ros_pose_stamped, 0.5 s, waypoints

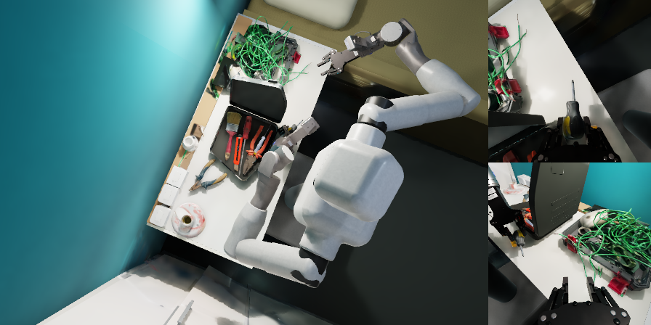R 184 -434 137, 61 61 -50, 71 -71 0, 30. L 192 -178 67, -5 -57 -82, -90 39 -22, 33. Camera 233 152 1397, 5 -11 -99, -90 -43 0
right_pose: {position: {x: 0.1838, y: -0.4342, z: 0.1374}, orientation: {x: -0.801, y: -0.330, z: -0.462, w: 0.191}}
right_gripper: {position: 0.0298}
left_pose: {position: {x: 0.1922, y: -0.1782, z: 0.0665}, orientation: {x: 0.498, y: -0.813, z: 0.242, w: 0.178}}
left_gripper: {position: 0.0327}

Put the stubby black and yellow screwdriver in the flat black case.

right_pose: {position: {x: 0.1837, y: -0.4341, z: 0.1374}, orientation: {x: -0.800, y: -0.331, z: -0.462, w: 0.191}}
right_gripper: {position: 0.0295}
left_pose: {position: {x: 0.2382, y: -0.0972, z: 0.0754}, orientation: {x: 0.562, y: -0.770, z: 0.237, w: 0.190}}
left_gripper: {position: 0.0000}
